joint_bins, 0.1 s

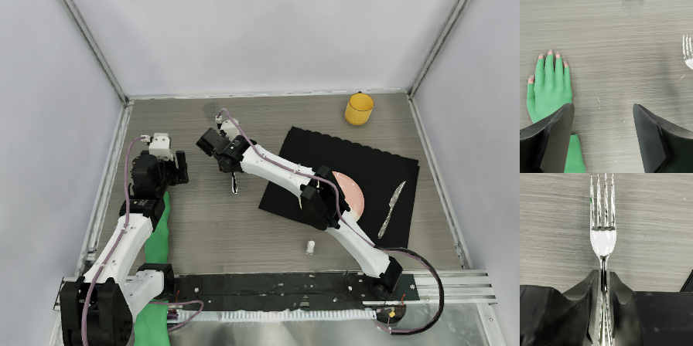R joints 54 142 132 -52 31 41, 384 121 77, 65 6 -76, 10 -100 1, 8. L joints -4 58 32 3 -1 0, 336 288 157, 92 -5 -39, -5 -100 0, 60. Camera -160 14 945, 50 2 -86, -1 -100 -3

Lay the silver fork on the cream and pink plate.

128 126 124 130 128 128 0 128 128 128 128 128 128 176
